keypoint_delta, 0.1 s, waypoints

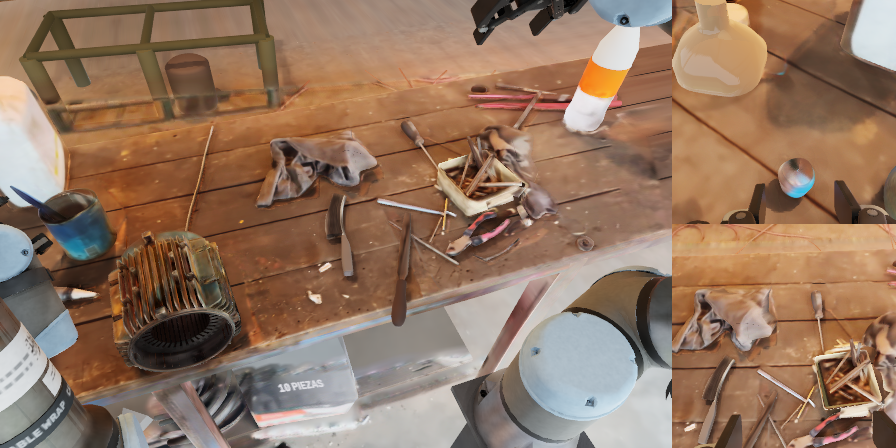R 237 268 603, -16 86 49, 95 0 30, 88. L -603 655 485, -54 72 45, 59 -6 81, 50. Camera 715, 0 74 67, 100 0 0

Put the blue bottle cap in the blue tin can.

L500503499499499499502498508
